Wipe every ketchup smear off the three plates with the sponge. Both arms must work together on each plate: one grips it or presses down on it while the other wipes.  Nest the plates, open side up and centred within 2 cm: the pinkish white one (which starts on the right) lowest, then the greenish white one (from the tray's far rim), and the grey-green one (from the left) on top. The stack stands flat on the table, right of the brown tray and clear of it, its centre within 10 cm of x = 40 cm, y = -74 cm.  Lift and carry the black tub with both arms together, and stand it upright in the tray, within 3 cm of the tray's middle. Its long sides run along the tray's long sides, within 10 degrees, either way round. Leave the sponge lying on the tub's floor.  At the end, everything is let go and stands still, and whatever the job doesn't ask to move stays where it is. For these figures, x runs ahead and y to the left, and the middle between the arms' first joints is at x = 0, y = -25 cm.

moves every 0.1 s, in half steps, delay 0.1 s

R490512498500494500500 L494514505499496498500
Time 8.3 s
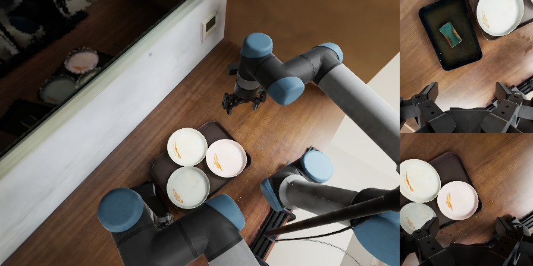C564 R533690362502600495597499522085 L463687261500600497597500524085

R481526495500488500500 L489528509499492498500
R463552489501478502500 L477564519495484497500
R452570485501470502500 L468588524491478495500
R442584480501464502500 L457618533488470492500
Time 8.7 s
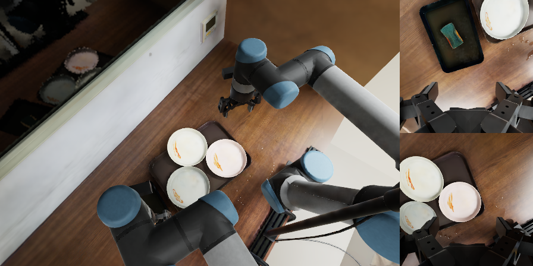C564 R528697361501600497594500533085 L459696264502600494595500531085

R441586478500464500500 L451628535488466492500
R441588478500464500500 L448638537488464492500
R441588478500464500500 L448638537487464493500
R441590478500462500460 L452640536487466493500
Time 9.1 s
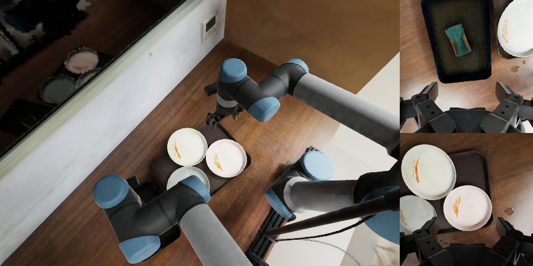C564 R516712358500600498584501554085 L450719272508599489586499551085

R443590477500462500460 L455640534488466492500
R451590484498460501460 L466634525488466492500
R460588489497458503460 L475628517488468492500
R479580499493456503467 L489600506491476495500
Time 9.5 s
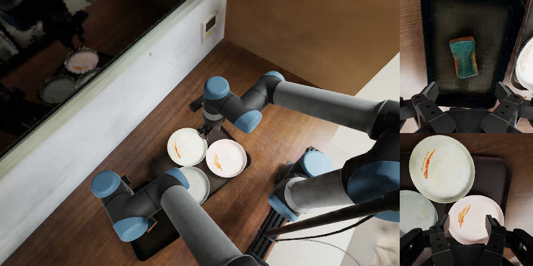C564 R506727356499600498568502573042 L443744277516597484573500568085

R492574506490456503480 L496576501493482495500
R512562518485458504494 L500536497497490497500
R523558525483460504500 L502518496
R539548532481462505500 L500502497
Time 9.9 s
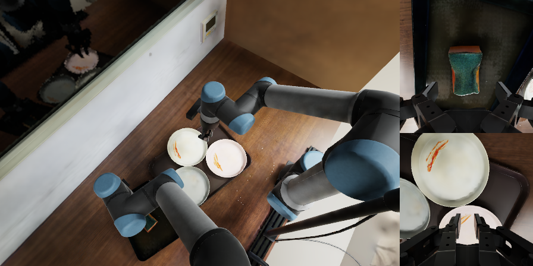C564 R506738359497600491546510588022 L442753278519597483568500573085

R546544535478462505500
R556538540478462505500 L502502496
R558536540475462505500 L502502496
R557534541477464506500 L502502496
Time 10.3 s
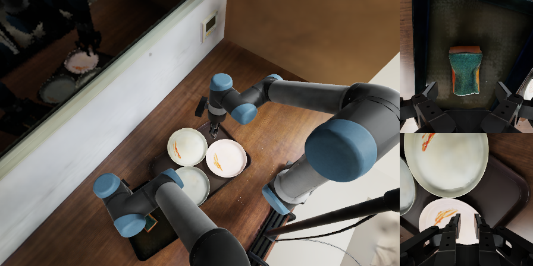C564 R515745366498597477523523595022 L442753277519597483568500573085

R556534540477464506500
R544540526478464505500
R534546511478464505500
R519542495483472504500
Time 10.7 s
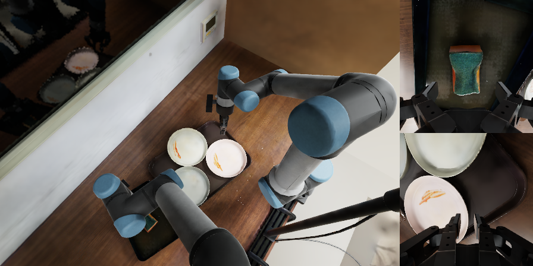C564 R523751372501593464500536593022 L442753277519597483568500573085

R512536490487480503500
R505520491493490501500
R502510493
hold
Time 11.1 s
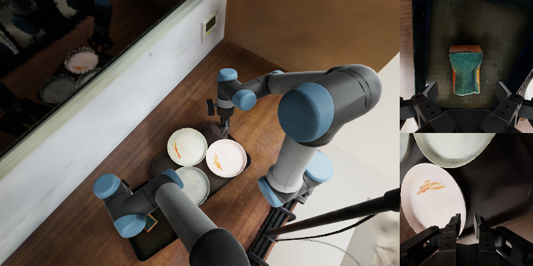C564 R524756371503591459491541591022 L442753277519597483568500573085

hold
hold
hold
R501512489 L502516499500500500485
R499522480 L503532495500500500485
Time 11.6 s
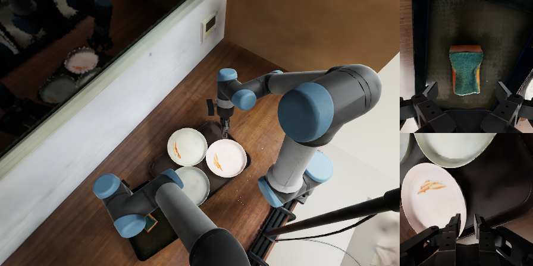C564 R524756370504591459491541591022 L442753277519597483568500573084

R500532477 L503544495500500500487
R501534479 L502546499
R502534480 L498542501
R502532480 L498540501
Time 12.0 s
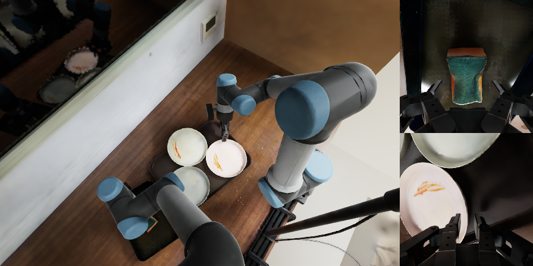C564 R524762367504591459491541591022 L443761277519597483568500574070

R503522487500502500492 L500524500500500500460
R502512493500502500492 L501514502500500500460
R502504496499500498486 L501502502500500500460
R502502496499500498493 L500500503500500500460
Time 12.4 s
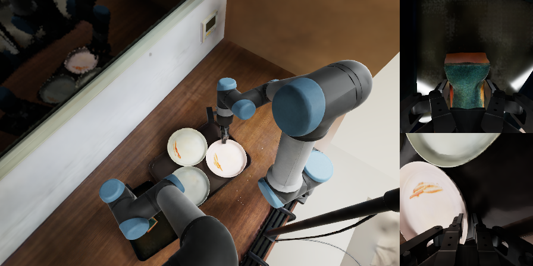C564 R524764366503591459492541591013 L443765276519597483568500574040

R500498497500500500487 L500498500500500500460
R500496500500500500493 L500498503500500500460
R500492500500500500493 L500496503500500500460
R500490500 L500494503
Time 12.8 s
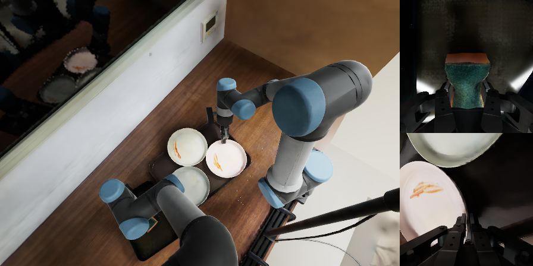C564 R524764366504591458492542591004 L443765276520596482568500574040

R500472500 L501472504500494500490
R500456500 L503452507501488502490
R500432503 L506410513501476502490
R498420504 L507386518502468499490
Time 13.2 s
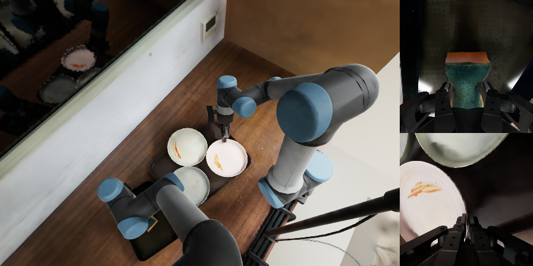C564 R525757365504591458492542590004 L444758277521596483562500578040

R477422526 L514368533502458499490
R459436544501504502496 L520372543502456499490
R430464575501506502496 L533396566500454500490
R415486589500508500496 L543420584502456499490
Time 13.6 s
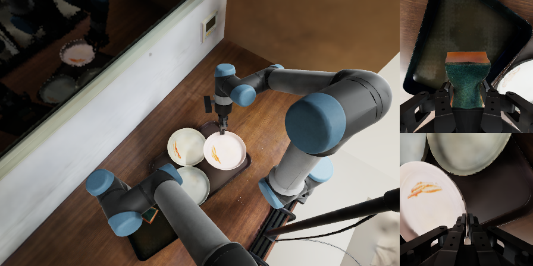C564 R518746372502591459493541591004 L447736283526596490539499592040

R404500601500508500496 L558456610502454499490
R406502597500508500496 L565474625502454499490
R419502581500506500496 L573490637500454497490
R433502567499506498496 L573494637502456499490
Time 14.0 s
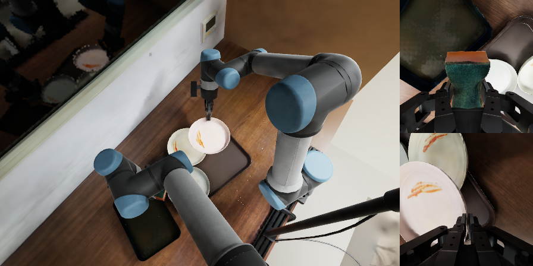C564 R502746390501591459498541591004 L459730304529596498510499599040

R457500543 L574498638502456499490
R471500528 L572498640502456499490
R488500510 L574498641500456497490
R495500504 L575496640500456497490
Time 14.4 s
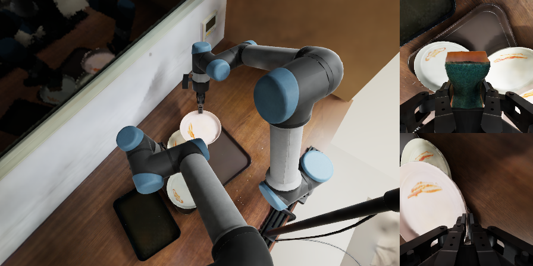C564 R496746396500591458500542591004 L472730329530595507482499598040

L575496640500456497490
L575498640502454499490
L575498640502454499490
L574498638500456497490
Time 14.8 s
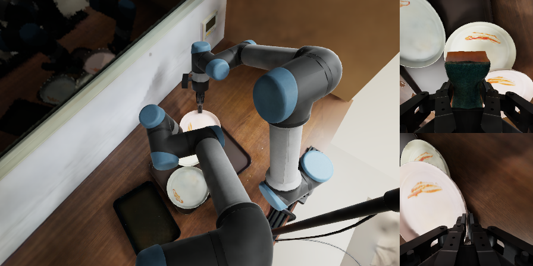C564 R496746396500591458500542591004 L485730354528595515454499589040

L564504623500462497490
L556512607502466499490
L536534566500480500490
L520548538500490500490
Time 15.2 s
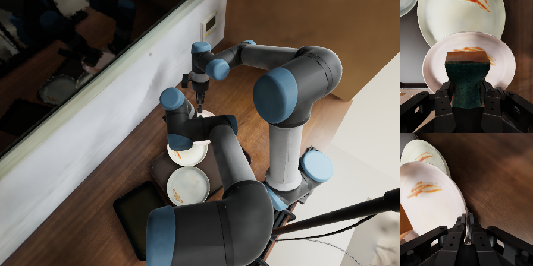C564 R496746396500591458500542591004 L495732373525594521436500577040

L507554512
L506550508
L503530503
L503514503
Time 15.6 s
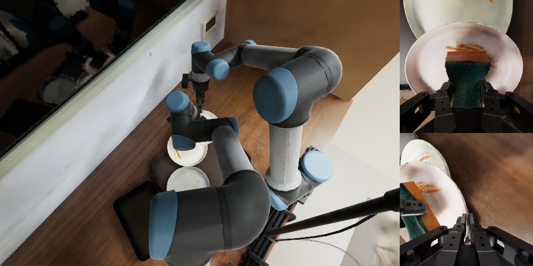C564 R496746396500591458500542591004 L496741374525594521436500576040

hold
hold
L504500489503500503490
L507502477
L508502465502500506490
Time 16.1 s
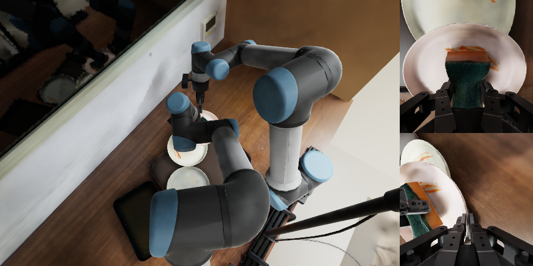C564 R496746396500591458500542591004 L496742372524595522435499576040

L509500467502500506490
L507506477503500507490
L504512489504500505490
L484510505497500500490
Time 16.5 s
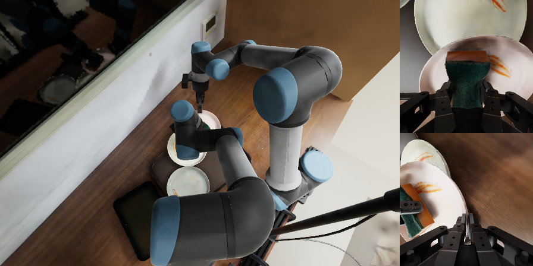C564 R496746396500591458500542591004 L497744368520595523436495576040

L466506515491500492490
L461502537484500487490
L469502554483500485490
L483502558484500487490
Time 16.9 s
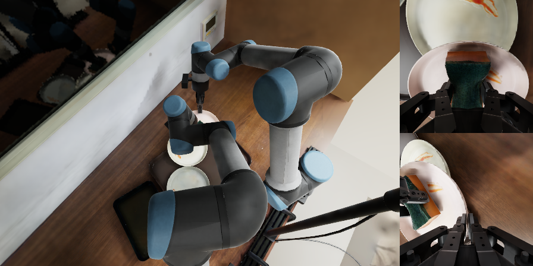C564 R496746396500591458500542591004 L492744373526595516436505576040

L491502549488498489490
L498502507499498498490
L499500473505500506490
L510500443513500513490
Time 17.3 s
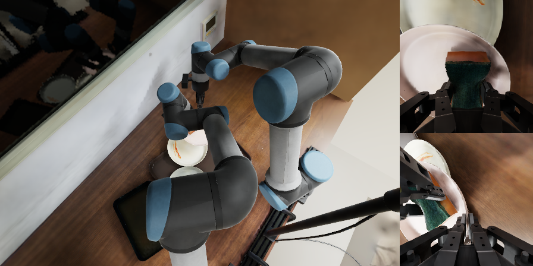C564 R496746396500591458500542591004 L491745376529595513435509576040

L522496441517500515490
L535496454516500513490
L538494471514502511490
L510496497501500502490
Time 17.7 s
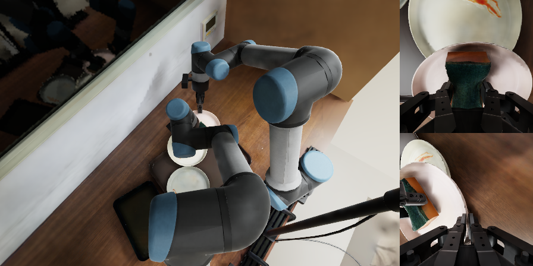C564 R496746396500591458500542591004 L496745368521595522435497576040

L478498510493500495490
L462498539484500487490
L469500554483500485490
L483498558486500486490
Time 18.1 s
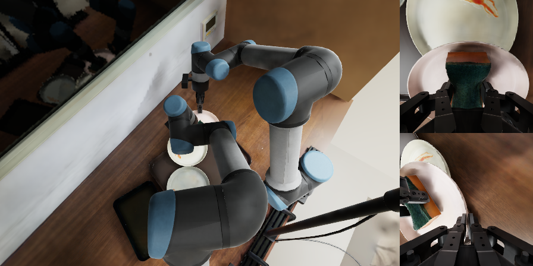C564 R496746396500591458500542591004 L492745373526595515436506576040

L491500549490500490490
L500482526495500494490
L500464510
L519448485505500503490
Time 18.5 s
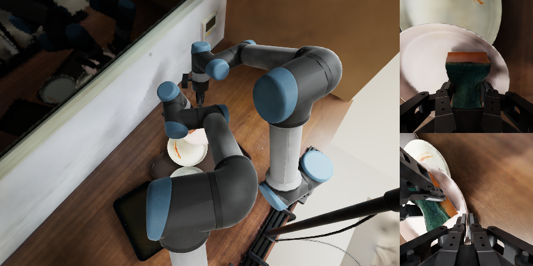C564 R496746396500591458500542591004 L491742379531595510436513576040

L534444475510500510490
L540450473512500511490
L532458479509500508490
L517476489505500503490
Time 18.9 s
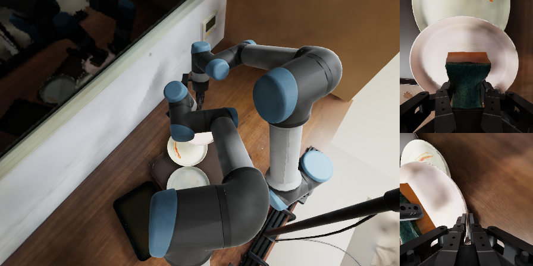C564 R496746396500591458500542591004 L497735375526595516435505576040

L507486497
L501494502
L501494502
L500496500
L500494500
L500496500
hold
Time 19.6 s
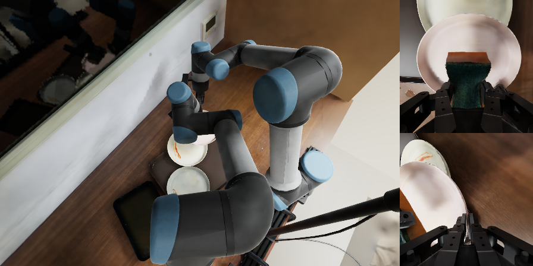C564 R496746396500591458500542591004 L498733374525595517435504576040

hold
hold
R509500508 L491498492
R518500516 L480496482
R542500536 L457492460
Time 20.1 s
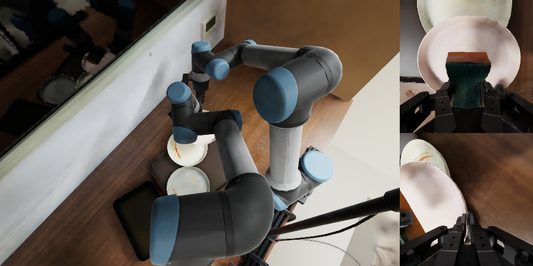C564 R497746397500591458500542591004 L497733373525595517436504576040

R559502550 L439490441
R586502571 L416488419
R601502583 L406486409
R613502591 L396486401
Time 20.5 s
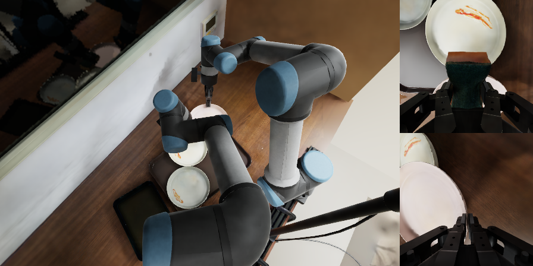C564 R510746409500591458500542591004 L484730361525595517436504576040

R611502592 L398484400
R610504591 L400486403
R610504591 L404486408
R612506590 L424490425
